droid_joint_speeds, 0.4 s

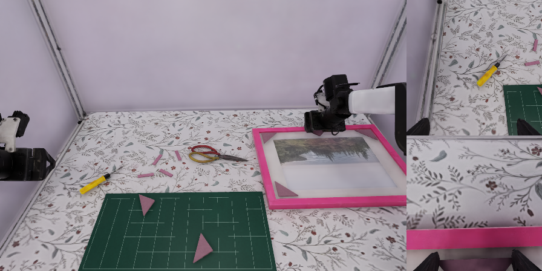R joints 2 130 96 -19 2 2, 569 -385 42, 59 -1 -80, -2 -100 0, 70. L joints 2 54 50 -43 4 3, 279 397 206, 69 -5 -72, -6 -100 1, 84. Camera -161 -6 635, 77 2 -64, -2 -100 -5

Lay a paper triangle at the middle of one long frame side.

[0.00, 0.06, -0.01, 0.04, 0.00, -0.01, 0.28, 0.00, 0.00, 0.00, 0.00, 0.00, 0.00, 0.09]
